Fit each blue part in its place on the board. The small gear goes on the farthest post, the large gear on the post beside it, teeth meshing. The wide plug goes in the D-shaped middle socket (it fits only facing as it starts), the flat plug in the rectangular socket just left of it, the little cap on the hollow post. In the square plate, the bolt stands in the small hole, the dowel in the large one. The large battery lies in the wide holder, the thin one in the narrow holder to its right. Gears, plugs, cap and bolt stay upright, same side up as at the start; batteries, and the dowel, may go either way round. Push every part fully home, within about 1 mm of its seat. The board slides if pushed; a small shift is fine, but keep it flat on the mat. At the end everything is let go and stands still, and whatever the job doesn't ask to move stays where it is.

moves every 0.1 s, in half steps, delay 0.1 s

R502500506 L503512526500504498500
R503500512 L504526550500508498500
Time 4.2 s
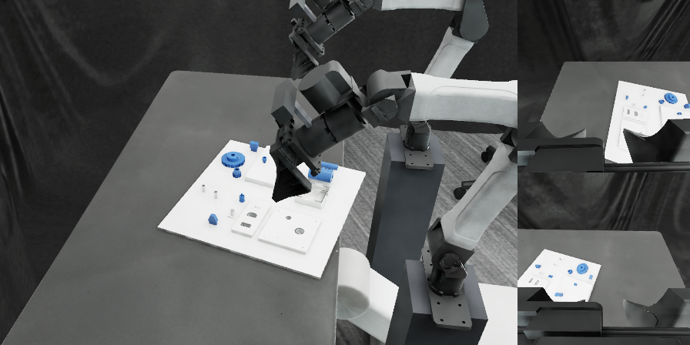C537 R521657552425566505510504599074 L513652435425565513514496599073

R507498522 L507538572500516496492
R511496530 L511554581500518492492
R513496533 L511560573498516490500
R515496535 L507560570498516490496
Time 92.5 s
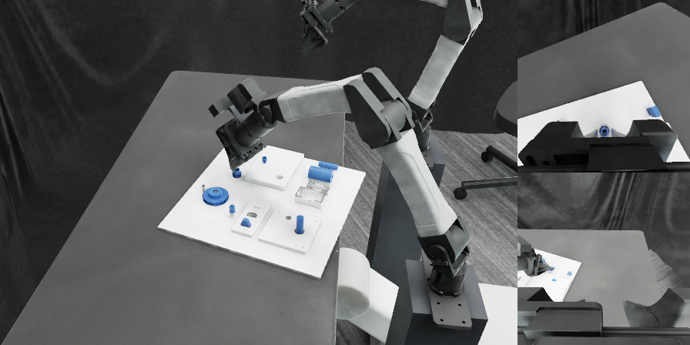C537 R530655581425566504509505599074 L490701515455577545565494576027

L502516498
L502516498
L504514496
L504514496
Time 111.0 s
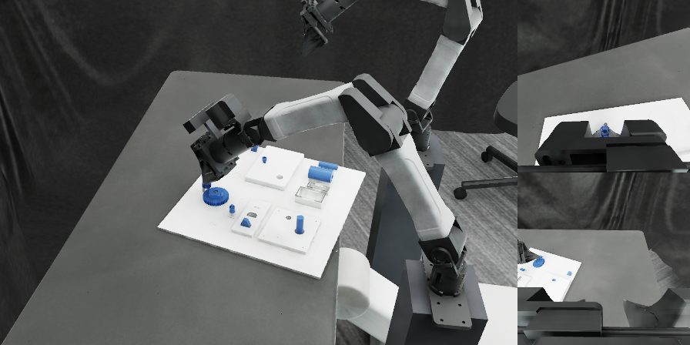C537 R530655581425566504509505599074 L473697497439568540552495586013

L492484506
L496500504
L498504502
L498504502
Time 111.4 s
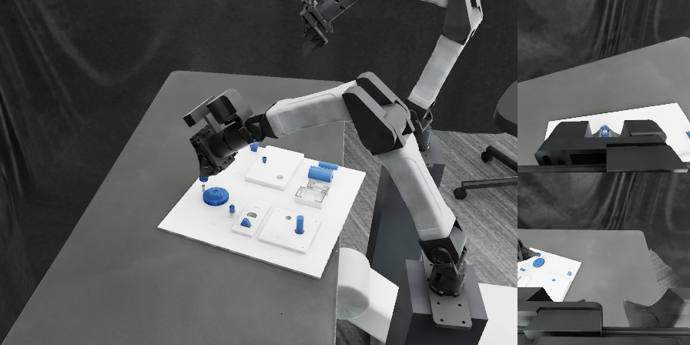C537 R530655581425566504509505599074 L472694497437566542552495586013

L498504504
L498504502
L498504502
L500508502
L502512500
L504514498
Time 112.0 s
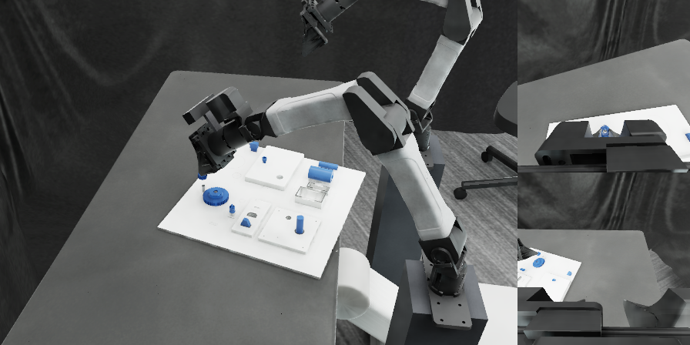C537 R530655581425566504509505599074 L471693498436564542552495586013

L504514498
L504514498
L504514498
L504514498
L502512498
L502508498
L502504498
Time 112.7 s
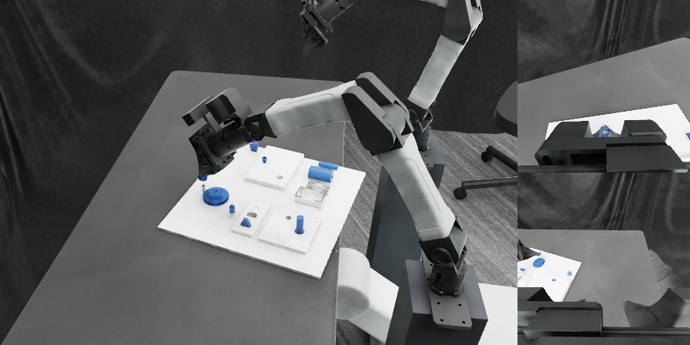C537 R530655581425566504509505599074 L471694498437566542552495586013

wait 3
L498504502502498500490
L498508504504496498490
L498512504
L498518504502498496490
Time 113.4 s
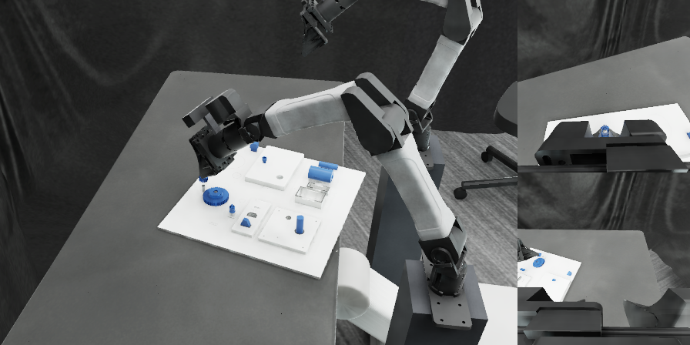C537 R530655581425566504509505599074 L472695498437566541551494586013

L498518502
L498516502
L498510502
L498508502502498500490
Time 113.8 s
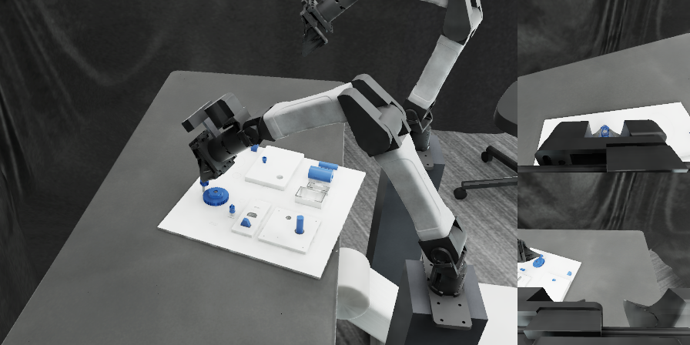C537 R530655581425566504509505599074 L472697497439568541550494586013

L498508502
L498510502
L498510502
L498510502
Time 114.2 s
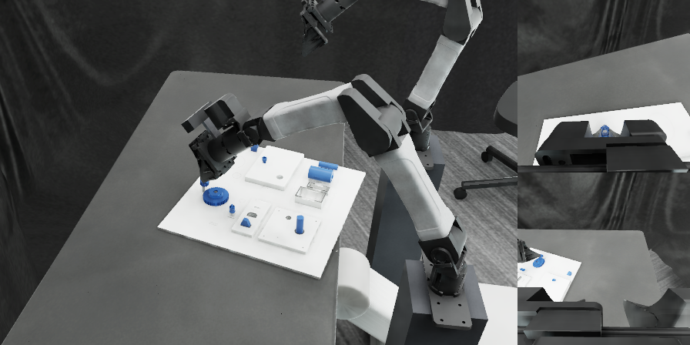C537 R530655581425566504509505599074 L472698498439568541550493586013

L498508502
L498506502
L498506502
L498506502
L498508502
L500508500
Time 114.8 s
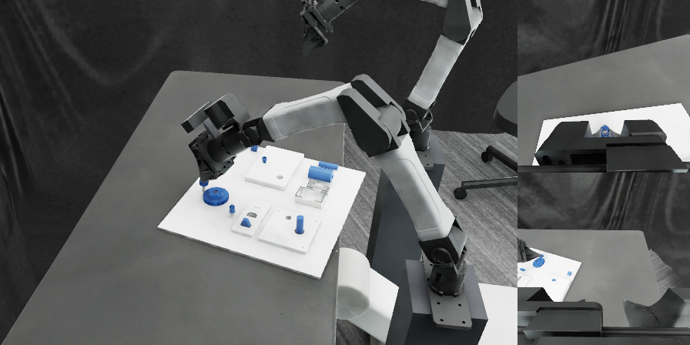C537 R530655581425566504509505599074 L472698498438567541550493586013

L502508500
L502506498
hold
hold
